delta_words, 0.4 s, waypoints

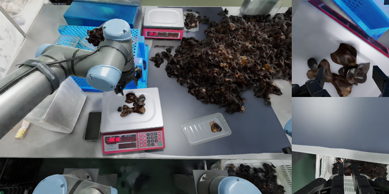R 608 634 76, 0 100 0, 99 0 15, 15. L -77 560 337, 0 100 0, 76 0 65, 75. Camera 759, 0 89 46, 100 0 0

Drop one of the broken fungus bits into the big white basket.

R right 68 down 98 near 112 tipaway 0 close 15 L right 0 close 1
